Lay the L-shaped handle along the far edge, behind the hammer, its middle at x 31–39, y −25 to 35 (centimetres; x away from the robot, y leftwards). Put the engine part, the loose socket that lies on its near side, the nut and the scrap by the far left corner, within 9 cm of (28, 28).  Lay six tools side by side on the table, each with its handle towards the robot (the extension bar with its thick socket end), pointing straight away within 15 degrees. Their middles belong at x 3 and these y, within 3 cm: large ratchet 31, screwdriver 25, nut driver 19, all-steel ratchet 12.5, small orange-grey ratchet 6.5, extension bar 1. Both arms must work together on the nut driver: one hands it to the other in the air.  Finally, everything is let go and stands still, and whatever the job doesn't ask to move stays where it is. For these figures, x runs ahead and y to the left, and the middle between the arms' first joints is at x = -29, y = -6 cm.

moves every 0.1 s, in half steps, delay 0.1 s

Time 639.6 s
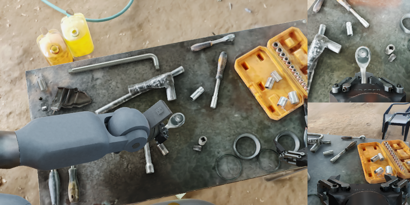C573 R602771310471563572593501537103e619722163 L511787313528593524566499425011e412677273

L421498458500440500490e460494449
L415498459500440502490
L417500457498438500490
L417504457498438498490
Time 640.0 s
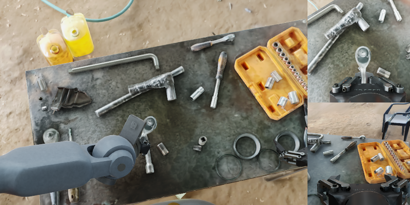C573 R602771310471563572593501537103e619722163 L493786306515593535593500462011e403679261

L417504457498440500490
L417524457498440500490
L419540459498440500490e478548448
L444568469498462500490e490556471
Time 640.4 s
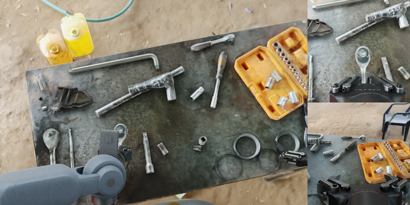C573 R602771310471563572593501537103e619722163 L476790299498593538600499507011e398684253

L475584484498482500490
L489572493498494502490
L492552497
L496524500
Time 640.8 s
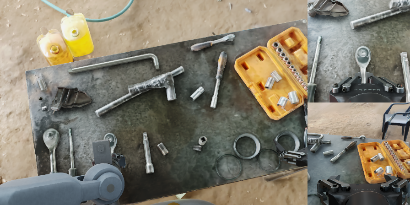C573 R602771310471563572593501537103e619722163 L473803297496593537599499514011e398692251

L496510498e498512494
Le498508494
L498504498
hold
